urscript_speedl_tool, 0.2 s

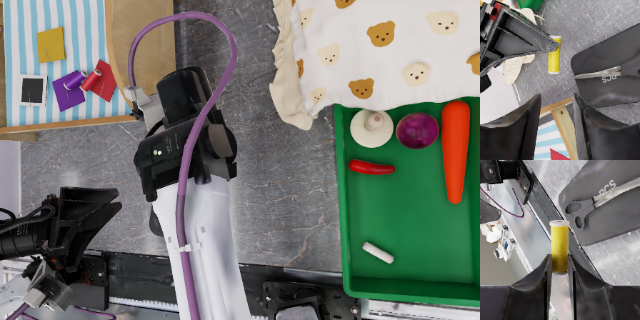R -263 467 -52, -76 63 -19, 51 74 44, 18. L -348 418 -74, 82 56 10, -38 67 -64, 35. Camera 675, -29 96 0, 96 29 0

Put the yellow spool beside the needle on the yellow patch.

speedl(in_tool([0.013, -0.014, 0.017, 0.09, -0.08, -0.11]), a=5) # right
rq_move(245) # right
speedl(in_tool([-0.002, -0.001, -0.001, 0.00, 0.00, 0.00]), a=5) # left
rq_move(147) # left
